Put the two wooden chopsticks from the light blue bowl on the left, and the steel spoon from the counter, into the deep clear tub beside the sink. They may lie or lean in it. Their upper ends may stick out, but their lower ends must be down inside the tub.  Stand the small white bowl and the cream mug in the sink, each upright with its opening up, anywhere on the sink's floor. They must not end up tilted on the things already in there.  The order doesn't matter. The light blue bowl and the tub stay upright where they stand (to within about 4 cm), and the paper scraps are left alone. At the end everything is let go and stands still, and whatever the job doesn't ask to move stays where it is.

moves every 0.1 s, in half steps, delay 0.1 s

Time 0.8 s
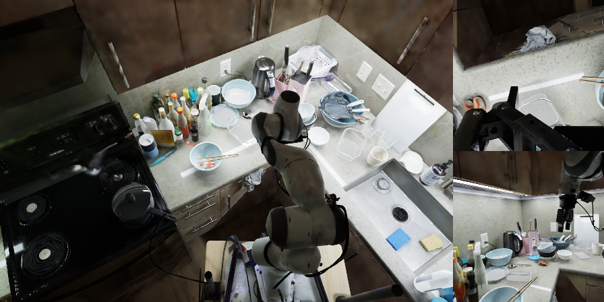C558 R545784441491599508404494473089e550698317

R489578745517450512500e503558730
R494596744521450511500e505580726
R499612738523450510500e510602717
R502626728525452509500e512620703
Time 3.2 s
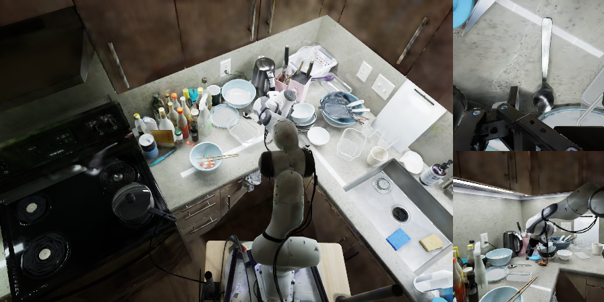C558 R548845524472591531443511419089e554749391

hold
hold
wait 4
R499518508500498500460
R497536520500496500460
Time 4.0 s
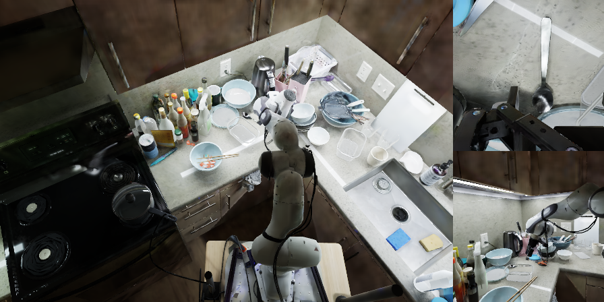C558 R547845524472591531443510418087e554750391

R495556529500496500460
R495566536502496499460
R497554532502498499465
R499550531502498499475
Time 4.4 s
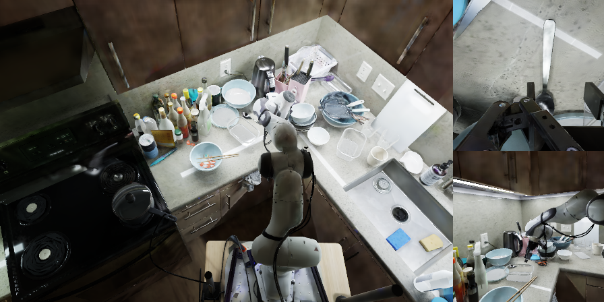C558 R546852526471591530444509417052e554756393

R498542527502498499484
R500532523500498497494
R501530517
R503528513
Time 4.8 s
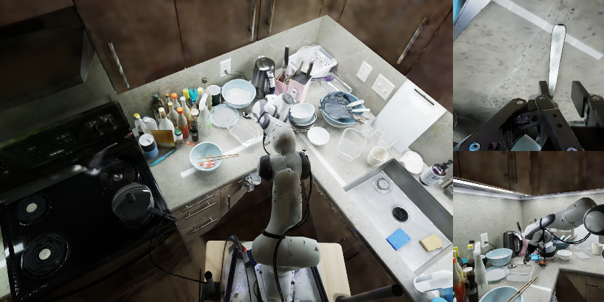C558 R546858528470591529445509417031e554765395

R503526510
R503520508
R505518506
R504518505
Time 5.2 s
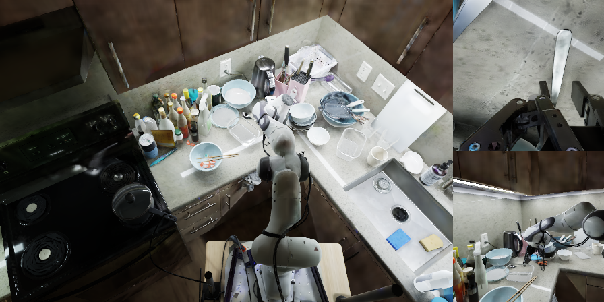C558 R546861529469590530445509417031e554769396

R504520505
R504522502
R504516502
R502512503
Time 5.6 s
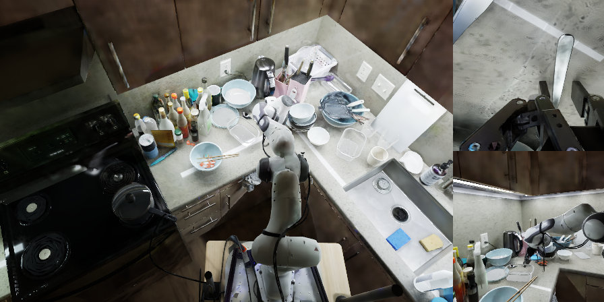C558 R546863530469590530445509417031e554771396

R504510502
R504510502
R503510500
R503510500
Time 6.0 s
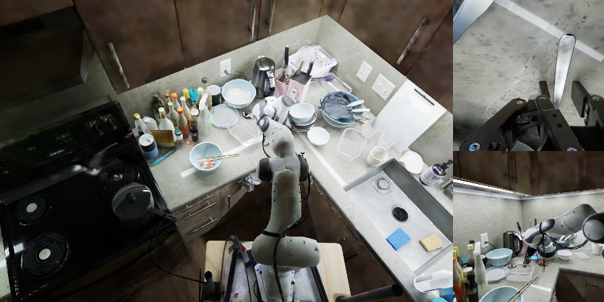C558 R546863530469590530445509417031e554771396

R503510500
R503510500
R504510499
R503510498
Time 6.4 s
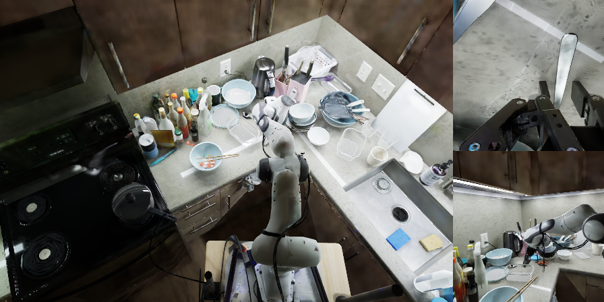C558 R546863530470591530446510416031e554772396

R503510498
R503510498
R502506499500502500469
R499500498500502503469
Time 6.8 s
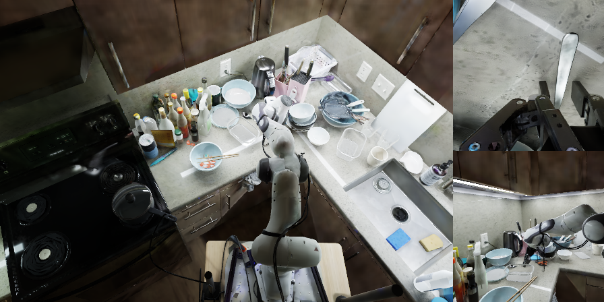C558 R546863530470591530446510416030e554772396

R499500498500502503472
R502500499498502501482
R502500499500502500489
R502500499500502500489
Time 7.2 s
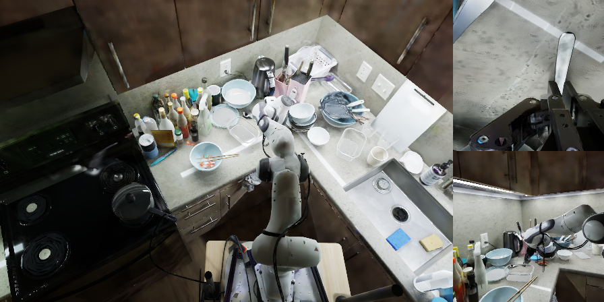C558 R546863530470591530446510416011e555772396

R502500499500502500489
hold
R500472497
R501444494
R502420486
R503396475
R503388458
R503386442
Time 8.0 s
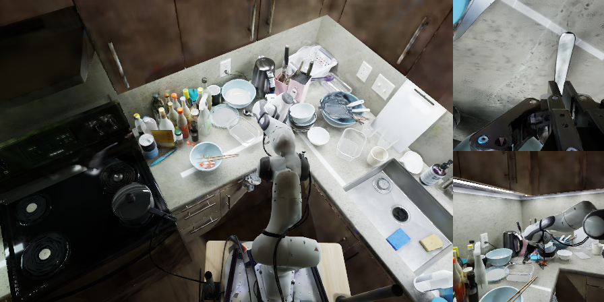C558 R546856531470590531446511416011e555767396

R505392431
R505396425
R504422436
R501446449
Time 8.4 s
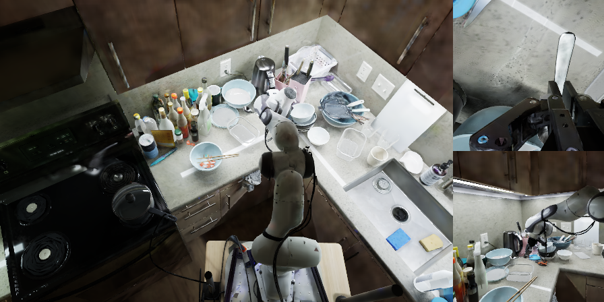C558 R547843526470591530446510417011e555753392

R499468463
R498480474
R498484481
R499480486
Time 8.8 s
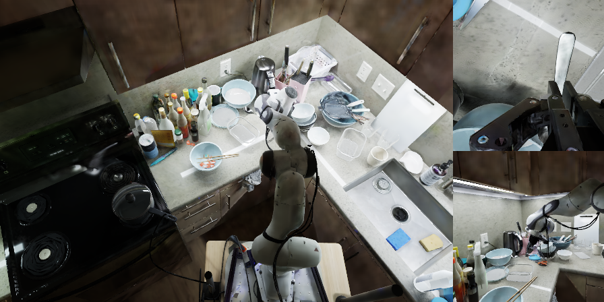C558 R547840522471591529445509417011e555746390

R496482485
R495488486
R496498488
R498504494
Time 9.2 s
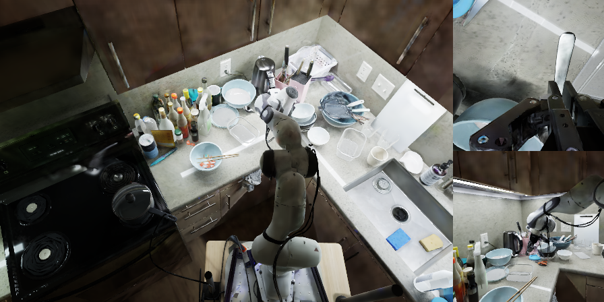C558 R547837521470591531445510417011e555743388

R499508498
R500506503
R499504506
R500502507
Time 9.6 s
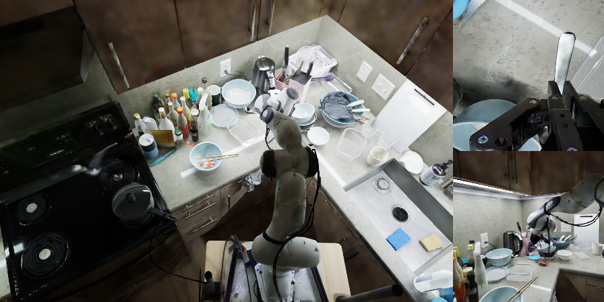C558 R547838519470591530446510417011e555741388

R500500507
R500500507
R500500507
R500500507
R500500507
R499502506
R499504506
R500504503
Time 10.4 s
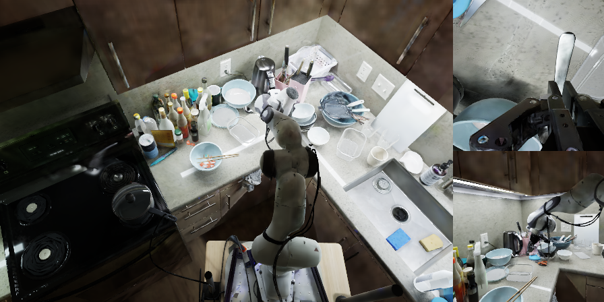C558 R547837520470590530446510417011e554742388

R500504503
R501504502
hold
hold
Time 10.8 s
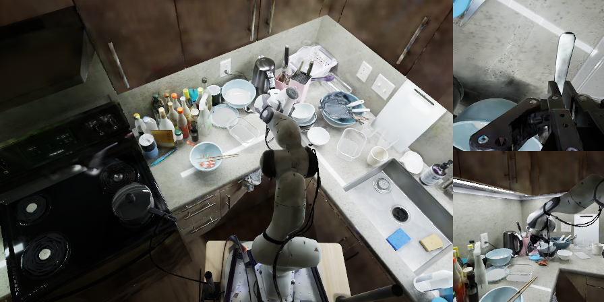C558 R547838520470590530446510417011e554742388

hold
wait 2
R523494480494508499490
R545488460492516496490
R563482441489522496490
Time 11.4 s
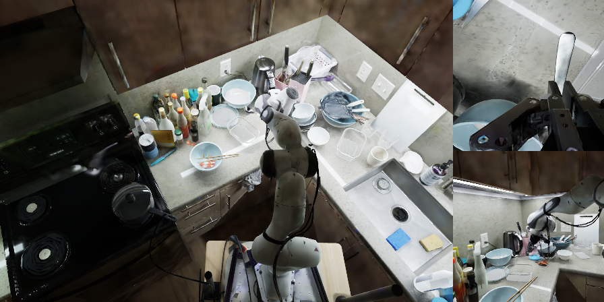C558 R548838520471591531445510417011e555742388

R571476425486528495490
R571470415486530495490
R569468409486530495490
R568470405486530495490
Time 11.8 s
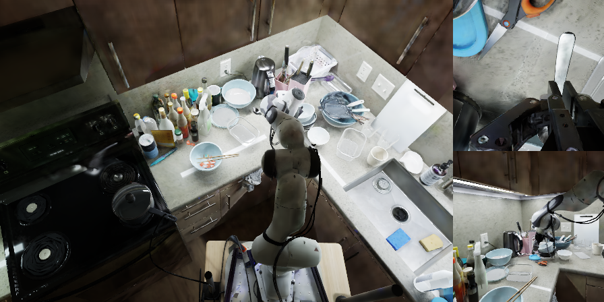C558 R559836515476593529436508424011e555737385

R567472403487530493490
R568474402487532493490
R568474402487532493490
R570476404485530491490
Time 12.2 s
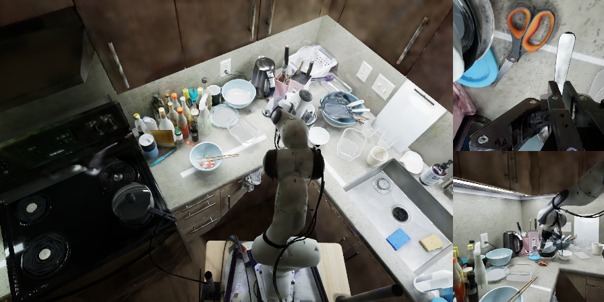C558 R571833506482594527426505433011e556730380

R571476405485530491490
R572478407485530491490
R572480410485530491490
R572480410484530492490
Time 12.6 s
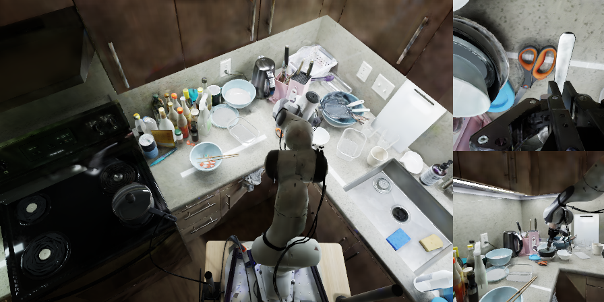C558 R583830497489596525417504444011e556724375

R573480411484530492490
R571480412482530493490
R573482414482532493490
R572482417482532493490
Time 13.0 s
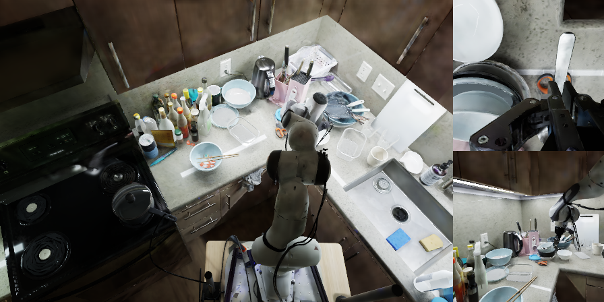C558 R596828489495598521410505457011e557721372

R572484420482532493490
R573484421482530493490
R575484424482530493490
R576486429482532493490
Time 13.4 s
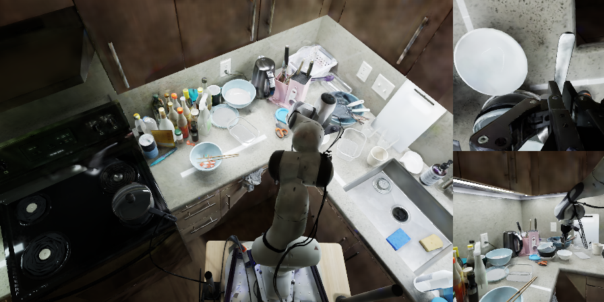C558 R608826481501599515405506470011e558720371

R577486433482532493490
R581486438482532493490
R583486444481532492490
R589490449481532492490
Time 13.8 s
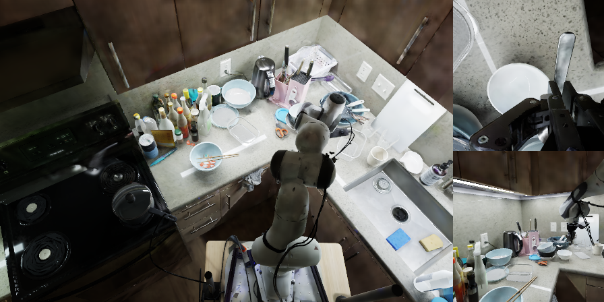C558 R621824474505599509401507484011e560720370

R593494454481534492490
R598500457481534492490
R600502459481534492490
R602502459480534490490
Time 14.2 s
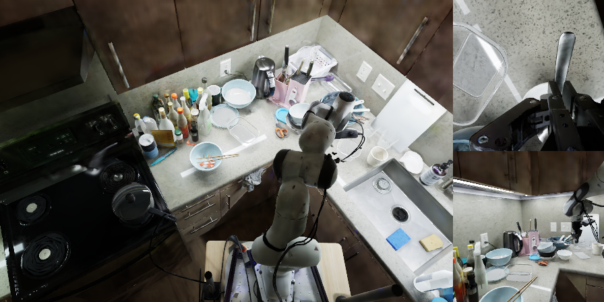C558 R633822468509600502400509499011e563722372

R604500461480534490490
R604500461480534490490
R604500461481534489490
R605504462481534489490
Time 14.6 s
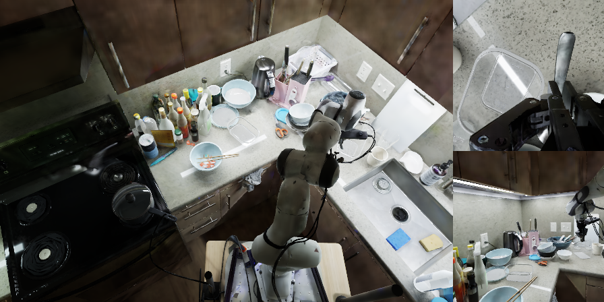C558 R647821463511599494402512513011e567727375

R606506464480534490490
R599526474481530492490
R595544485484528492490
R575570503487522493490
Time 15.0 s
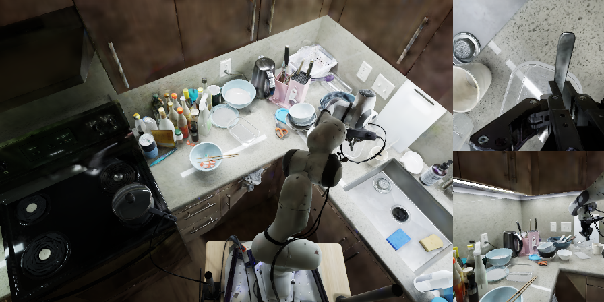C558 R661822459513598486405516526011e573735379

R556588517489516496490
R537592525493512498490
R526584528496508501490
R521568521497508500490
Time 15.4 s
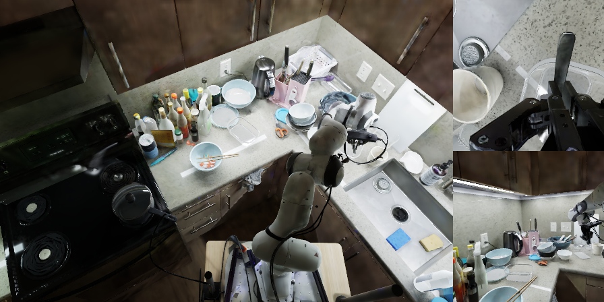C558 R668833462515597481407520530011e580747384

R517542512498508501490
R516530508500508503490
R514524505500508503490
R514524502500508503490
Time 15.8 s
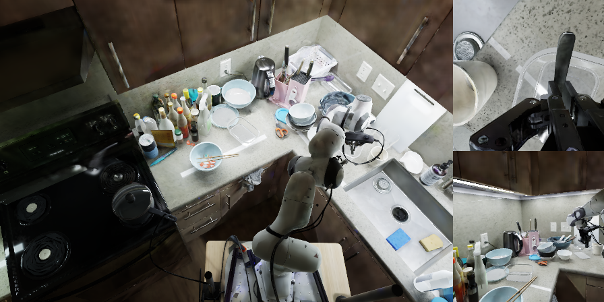C558 R669841465516597480407521530011e583756386

R513524500500508503490
R512526499500508503490
R512524499500508503490
R513522497500508503490
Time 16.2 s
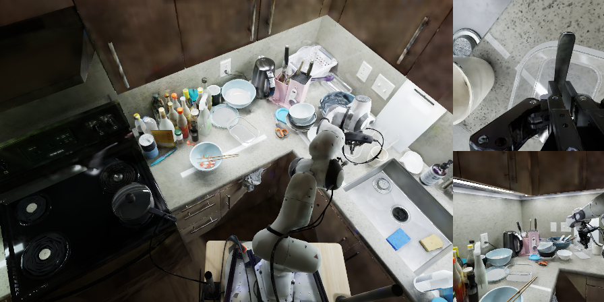C558 R670844467516597480407521529011e585760387

R513520497502510503490
R512516496502510503490
R511510491501510504490
R510504490500508503490
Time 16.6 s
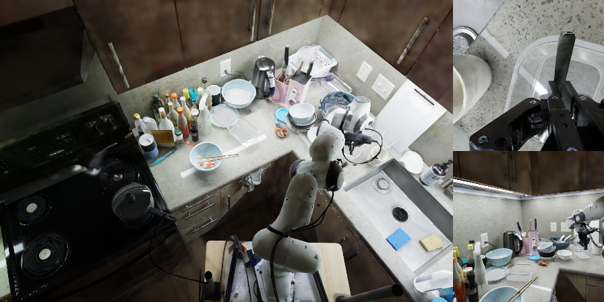C558 R670847468516597480407521529011e586764387

R509502488500508503490
R509502488500508503490
R507502487500508503490
R509502488501508502490
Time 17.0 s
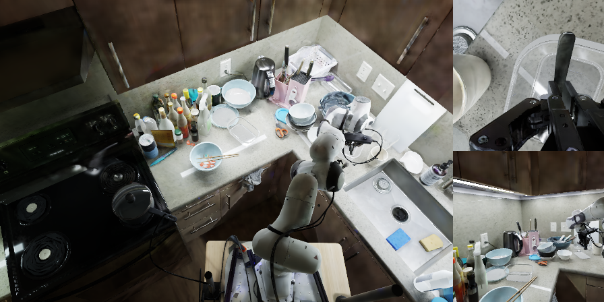C558 R670847468515597480407521530011e587765386

R508500491
R504500495
hold
R496498501
